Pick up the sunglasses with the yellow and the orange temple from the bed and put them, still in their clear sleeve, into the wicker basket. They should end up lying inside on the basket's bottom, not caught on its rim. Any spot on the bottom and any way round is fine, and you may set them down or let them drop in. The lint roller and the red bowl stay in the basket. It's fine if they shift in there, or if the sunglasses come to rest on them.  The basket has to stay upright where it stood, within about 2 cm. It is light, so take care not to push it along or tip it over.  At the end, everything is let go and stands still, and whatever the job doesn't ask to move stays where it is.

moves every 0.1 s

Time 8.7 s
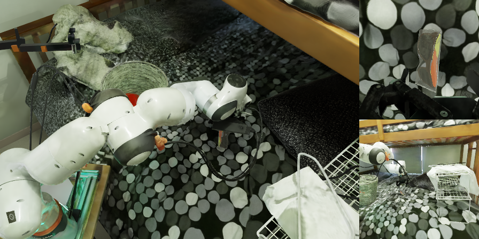C552 R549763443501599512402499518088e462654366

R510537513502502497500
R510535512502502497500
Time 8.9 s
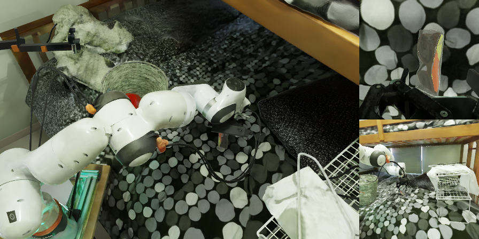C552 R549769444501599512402499519088e462657367

R510526510502501497500
R510522509502501497500
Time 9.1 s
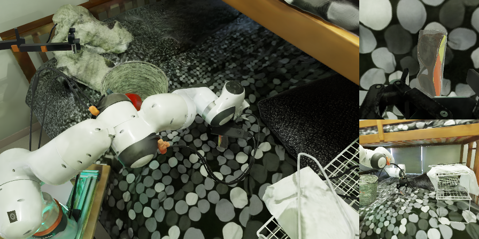C552 R549773445501599512402499519088e463661368

R510519509501501497500
R509517508501501497500
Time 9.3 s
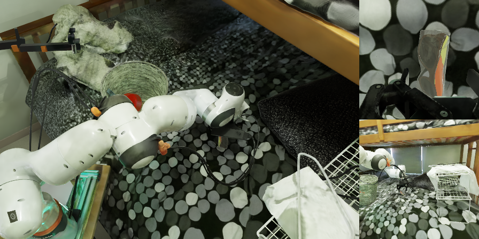C552 R550775445501599512402499519088e463663368

R508517508
R508515508
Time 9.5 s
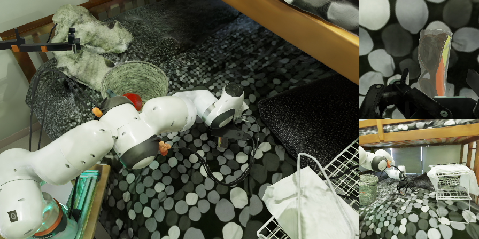C552 R550777446501599512402499519088e463665369

R508514507502500498500
R508513506502500498500
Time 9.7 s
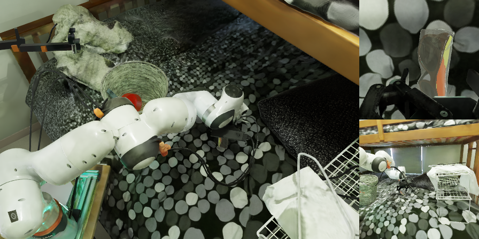C552 R550779446501599512402499519088e463666370

R508513506502500498500
R508512506502500498500
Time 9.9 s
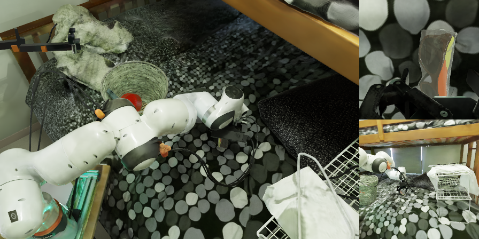C552 R550780446501599512402499520088e464668370

R507509506502500497500
R507506505502500497500
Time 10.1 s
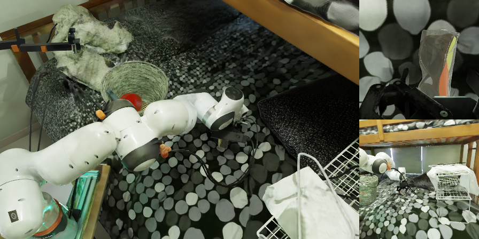C552 R550782446501599512402499520088e464669370

R506504505502500497500
R506502504
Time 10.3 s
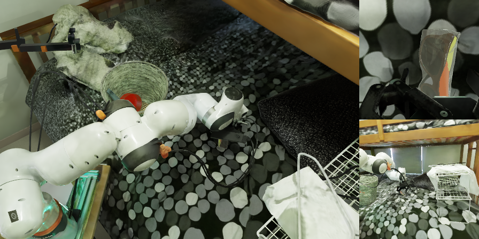C552 R550782447502599512402499520088e464669370

R506502504
R506502504
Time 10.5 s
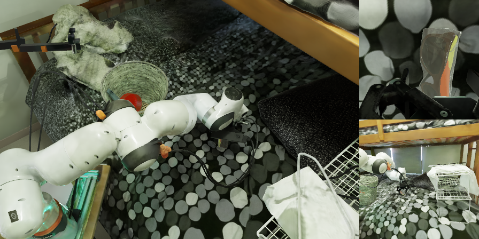C552 R551782447502599513402500520088e464669370

R505502503
R503502502
